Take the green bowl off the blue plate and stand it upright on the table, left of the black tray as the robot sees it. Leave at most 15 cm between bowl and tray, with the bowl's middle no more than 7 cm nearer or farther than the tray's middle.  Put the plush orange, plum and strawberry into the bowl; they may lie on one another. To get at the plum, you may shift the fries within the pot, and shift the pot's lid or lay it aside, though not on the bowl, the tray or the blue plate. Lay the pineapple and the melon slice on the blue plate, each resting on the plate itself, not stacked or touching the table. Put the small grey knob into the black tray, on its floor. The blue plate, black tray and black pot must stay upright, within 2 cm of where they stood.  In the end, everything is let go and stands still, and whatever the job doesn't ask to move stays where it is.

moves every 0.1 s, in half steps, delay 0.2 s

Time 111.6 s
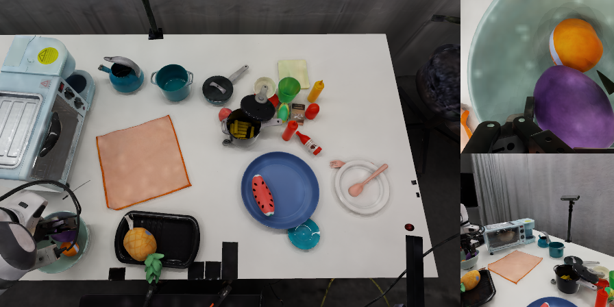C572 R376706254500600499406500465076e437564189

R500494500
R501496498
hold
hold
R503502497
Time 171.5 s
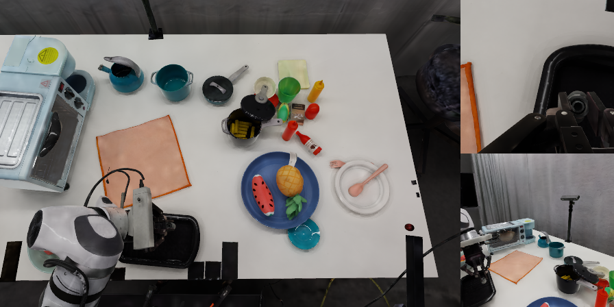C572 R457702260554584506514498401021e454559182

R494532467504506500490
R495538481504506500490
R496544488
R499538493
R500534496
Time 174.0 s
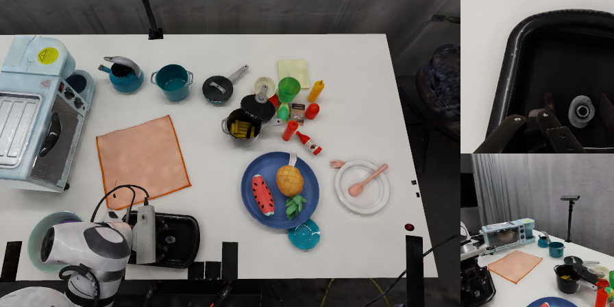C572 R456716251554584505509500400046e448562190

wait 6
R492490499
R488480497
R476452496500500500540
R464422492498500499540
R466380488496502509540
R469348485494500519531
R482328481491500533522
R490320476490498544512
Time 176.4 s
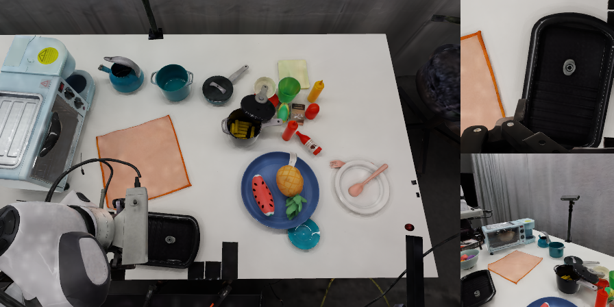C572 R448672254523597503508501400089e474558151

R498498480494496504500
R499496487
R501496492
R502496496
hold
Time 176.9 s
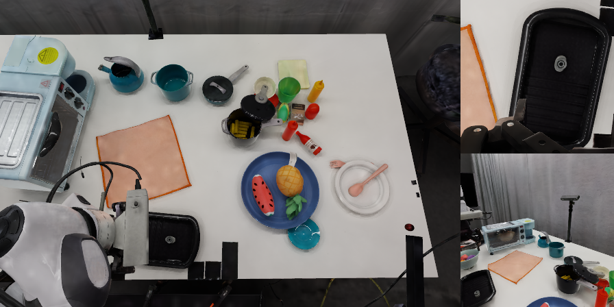C572 R447673251521598500510498400089e474558150

hold
hold
hold
hold
hold
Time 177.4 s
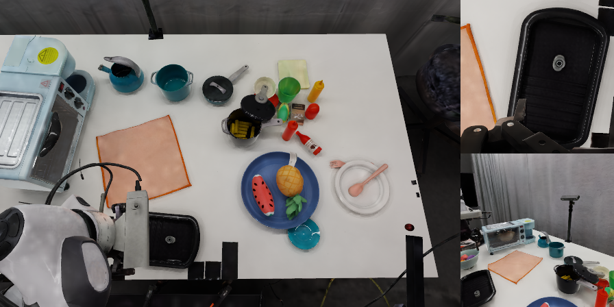C572 R447672250521598500510498401089e475558149

hold
hold
hold
hold
hold
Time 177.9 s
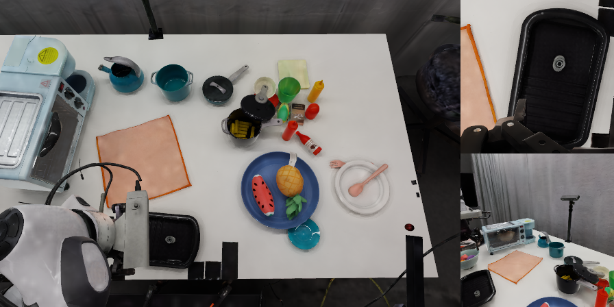C572 R447672250521598500510498400089e475558149

hold
hold
hold
hold
hold
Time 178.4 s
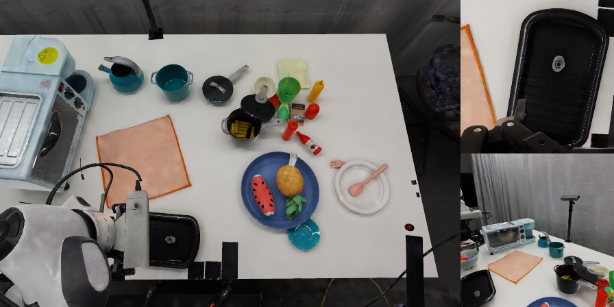C572 R448672250521598500510498401089e475558149

done
